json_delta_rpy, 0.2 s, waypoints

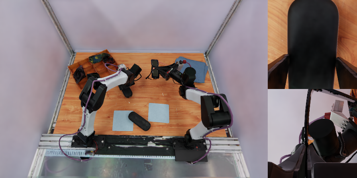R 388 -109 249, 66 75 3, -2 6 -100, 3. L 384 103 51, 49 32 -81, 50 -86 -3, 59. Camera -166 12 957, 50 2 -87, 2 -100 -1

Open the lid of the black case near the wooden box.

{"right": {"position": {"x": 0.0, "y": 0.0, "z": 0.2}, "grip": 0.00}, "left": {"position": {"x": -8.4, "y": 12.7, "z": 5.1}, "rotation": {"roll": 7.7, "pitch": 4.3, "yaw": -11.6}, "grip": 0.60}}
